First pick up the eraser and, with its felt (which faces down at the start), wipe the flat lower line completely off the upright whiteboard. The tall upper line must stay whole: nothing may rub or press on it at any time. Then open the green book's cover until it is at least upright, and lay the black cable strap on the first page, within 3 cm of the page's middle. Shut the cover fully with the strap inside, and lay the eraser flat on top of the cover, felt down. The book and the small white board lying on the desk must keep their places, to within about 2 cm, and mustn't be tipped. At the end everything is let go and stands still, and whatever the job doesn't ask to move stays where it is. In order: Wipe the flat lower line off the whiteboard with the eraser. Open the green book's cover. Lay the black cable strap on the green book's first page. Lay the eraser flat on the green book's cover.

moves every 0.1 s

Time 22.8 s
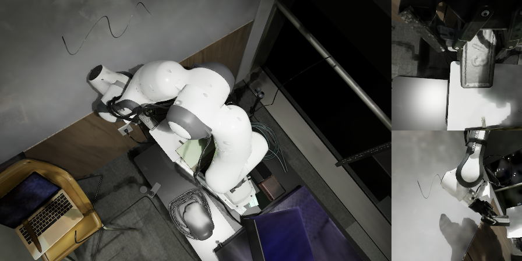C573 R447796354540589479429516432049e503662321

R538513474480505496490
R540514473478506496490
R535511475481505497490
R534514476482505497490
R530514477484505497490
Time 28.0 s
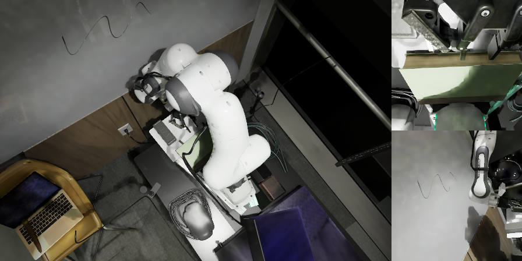C573 R498806346555552435424499435040e504671339

R513501509495498495500
R507503509497498496500
R503504509498498497500
R502505508498498497500
R502507508498499498500
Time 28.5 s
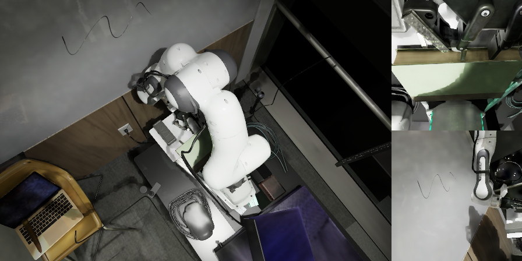C573 R501808345557549433424499435040e503673341

R502508508
R502510509
R501509510
R500507511
R500505511
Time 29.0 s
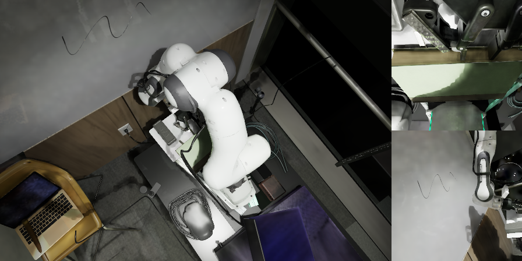C573 R502810344557547433424499435040e502675342

R499504512
R499503512
R499503510
R499502506
R500500502
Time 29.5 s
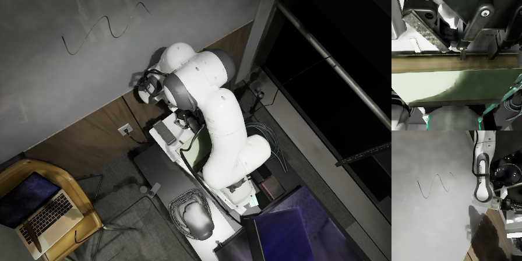C573 R502812348557548434425499434040e502676343

hold
R500496498
R500496498
R500497498
R500498499
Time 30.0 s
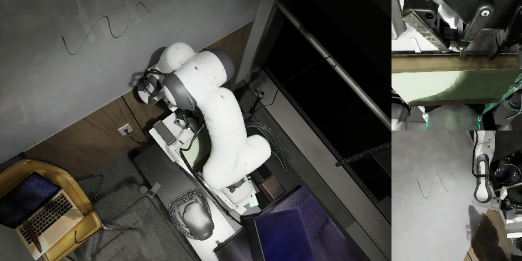C573 R502811347558547433425499434040e502677344

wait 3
R502498497
R504498495
R505498493
R507497491
R507497491
R505497493
R504497495
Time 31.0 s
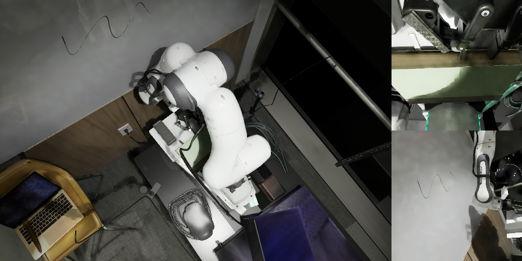C573 R503811346558546433425499434040e502677344

R503498496
R503494496
R504491495
R504486495
R504482495
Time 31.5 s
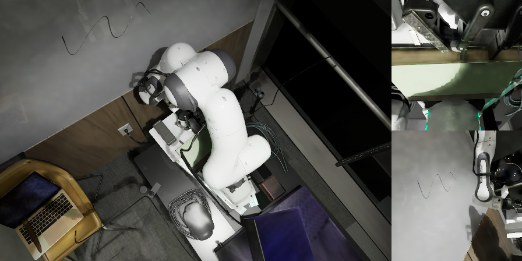C573 R503809345558546433425499434040e503675342

R507476492
R509471489
R514465483
R519461478
R525459470
